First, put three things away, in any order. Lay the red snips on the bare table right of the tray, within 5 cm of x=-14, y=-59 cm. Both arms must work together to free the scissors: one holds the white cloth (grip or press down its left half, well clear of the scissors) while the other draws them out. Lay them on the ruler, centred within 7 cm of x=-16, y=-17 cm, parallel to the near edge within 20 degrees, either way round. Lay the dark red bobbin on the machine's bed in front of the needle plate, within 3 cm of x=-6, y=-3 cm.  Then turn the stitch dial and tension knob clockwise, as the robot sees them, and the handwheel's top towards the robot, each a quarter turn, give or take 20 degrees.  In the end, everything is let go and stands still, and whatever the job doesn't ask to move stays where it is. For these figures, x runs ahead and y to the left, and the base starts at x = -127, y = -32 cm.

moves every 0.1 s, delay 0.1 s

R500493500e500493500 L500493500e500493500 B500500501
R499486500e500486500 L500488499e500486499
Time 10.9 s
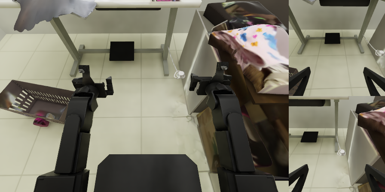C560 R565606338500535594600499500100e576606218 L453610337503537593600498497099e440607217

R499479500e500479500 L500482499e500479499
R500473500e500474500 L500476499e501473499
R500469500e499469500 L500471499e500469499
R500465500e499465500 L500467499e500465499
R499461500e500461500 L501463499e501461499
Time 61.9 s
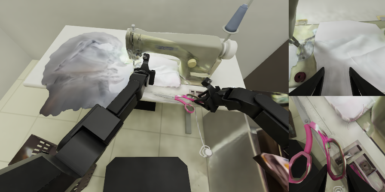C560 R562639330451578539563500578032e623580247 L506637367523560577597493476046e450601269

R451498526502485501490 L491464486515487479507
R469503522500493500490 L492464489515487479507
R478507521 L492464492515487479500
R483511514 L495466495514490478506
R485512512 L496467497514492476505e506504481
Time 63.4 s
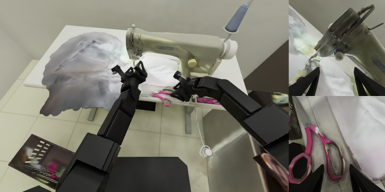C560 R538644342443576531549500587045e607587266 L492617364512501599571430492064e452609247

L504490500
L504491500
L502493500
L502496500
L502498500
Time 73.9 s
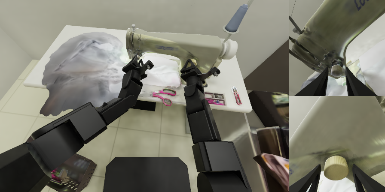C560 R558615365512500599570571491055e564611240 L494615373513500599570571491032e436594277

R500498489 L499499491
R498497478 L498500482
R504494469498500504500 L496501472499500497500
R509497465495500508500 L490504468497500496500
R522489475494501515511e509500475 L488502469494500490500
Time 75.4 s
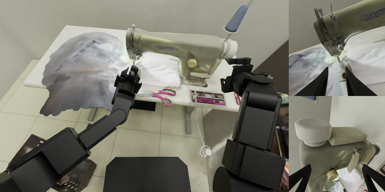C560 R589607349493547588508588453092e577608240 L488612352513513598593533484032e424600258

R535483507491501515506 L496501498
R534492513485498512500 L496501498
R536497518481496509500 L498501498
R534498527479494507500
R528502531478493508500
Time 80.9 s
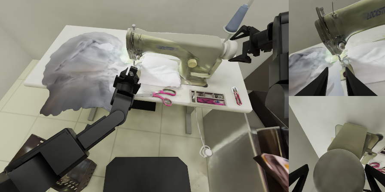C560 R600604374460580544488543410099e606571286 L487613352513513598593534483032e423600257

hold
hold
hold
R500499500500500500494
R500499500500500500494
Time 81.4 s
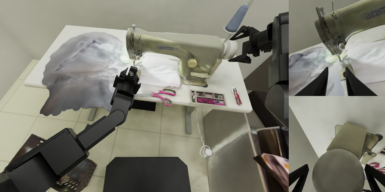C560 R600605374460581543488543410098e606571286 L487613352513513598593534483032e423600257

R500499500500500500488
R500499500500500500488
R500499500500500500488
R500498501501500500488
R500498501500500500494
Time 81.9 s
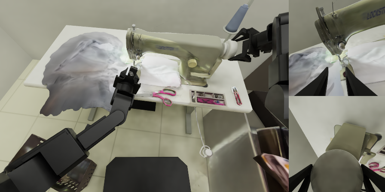C560 R600605374460581543488542410083e606572286 L487613352513513598593534483032e423600257

R500498501500499500494
R500498501504500499494
R501499501508500498504
R500498502515500498500
R500498502519500497500
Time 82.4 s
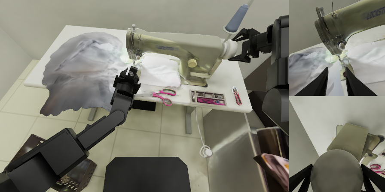C560 R600605374460578549488548413083e605575283 L487613352513513598593534483032e424600257

R500497501521500497500
R502497501521500497500
R502497501520500497500
R502497500520501496500
R502498500520501496500
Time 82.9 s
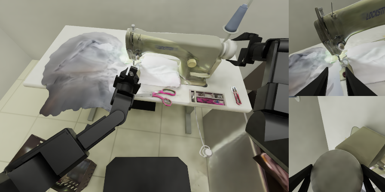C560 R600604375463557573492576436083e598590271 L487613352513513598593534483032e423600257

R501498500520501497500
R502497500519501498500
R501498500519500498500
R502499500519500497500
R502499500518500498500
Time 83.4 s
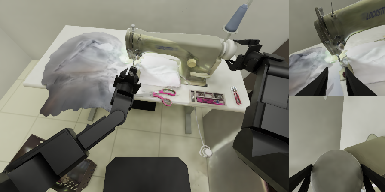C560 R600604375466529589496594467083e591599261 L487613352513513598593534483032e423600257

R502500500518500498500
R502500500518500498500
R502500500518500498500e490503500
R502500500519500498500e492500505
R501500500519500499500
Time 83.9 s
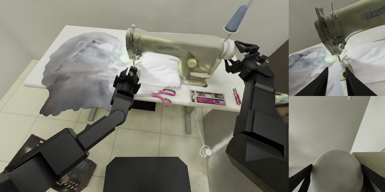C560 R600603375467499594502600502083e586602258 L487613352513513598593534484032e423600257

R500501501518499499500
R499501502518499499500
R499501502518499499500
R500501502514498499500
R500502502511498499500
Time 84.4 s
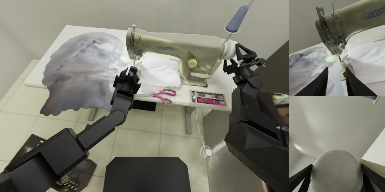C560 R600602374467468589506593536083e586599264 L487613352513513598593534483032e423600257

R500501502506499500500
R500502503
R500500502
R500500502
R501500502
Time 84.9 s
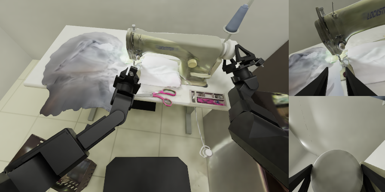C560 R600602374466461586507590544083e588595270 L487613352513513598593534483032e423600257

R501500502
R501500502
R501500502
hold
hold
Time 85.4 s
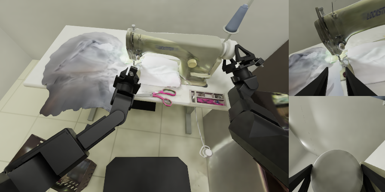C560 R600602374466461585507590544083e588595271 L487613352513513598593534483032e423600257

hold
R500499501500500501518
R500499501500500501518
R500499500500500500513
R501497500
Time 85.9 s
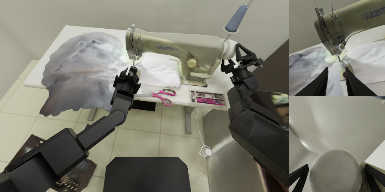C560 R600603375466461585505590544099e588595271 L487613352513513598593534483032e423600257

R501497500
R500497500
R500497500
R508497496
R515498492
R525498486499502500500
R532498481497503499500
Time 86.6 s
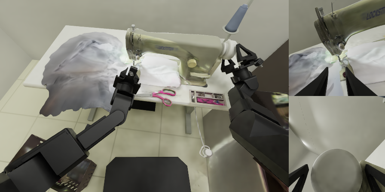C560 R601603374464461585504590543099e589595269 L487613352513513598593534483032e423600257

R530497472491505500500
R527498468485507502500
R516491466488506499500
R509484472491505499500
R501484484498502498500
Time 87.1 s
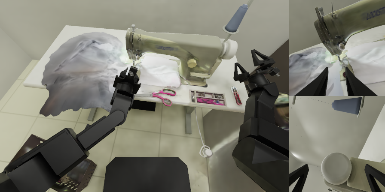C560 R614605364474480594501598521099e590602253 L487613352513513598593534483032e423600257

R498489492
R499498497
R499500497
R499500497
R499500497
R499500497
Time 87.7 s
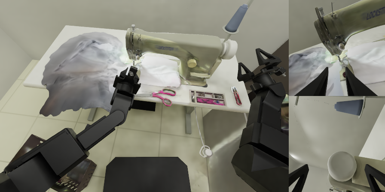C560 R614601362475481595502598521099e589604249 L487613352513513598593534483032e423600257

R499501497
R500502498
hold
hold
hold
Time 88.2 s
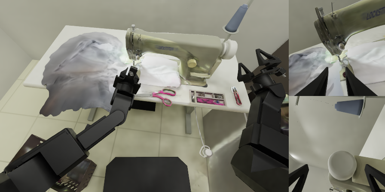C560 R614601361475480595503598521099e588604248 L487613352513513598593534483032e423600257

hold
hold
hold
hold
hold
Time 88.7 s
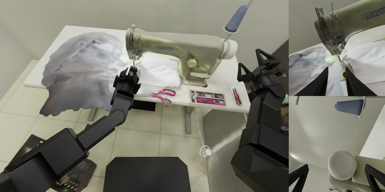C560 R614601361475480595503598521099e588604248 L487613352513513598593534483032e423600257

hold
hold
hold
hold
hold
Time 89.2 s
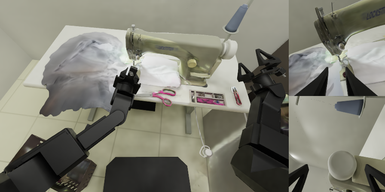C560 R614601361475480595503598521099e588604248 L487613352513513598593534483032e423600257

done
